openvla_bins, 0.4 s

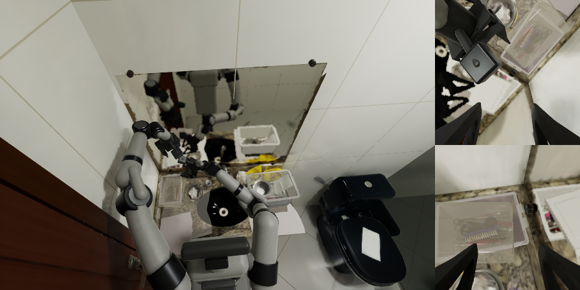R -202 151 1112, -77 32 56, 10 -80 59, 59. L -231 39 946, 2 61 79, -77 51 -38, 48. Camera 1182, -2 -62 -79

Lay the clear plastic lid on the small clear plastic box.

128 128 128 128 128 128 170 128 128 128 128 128 128 137
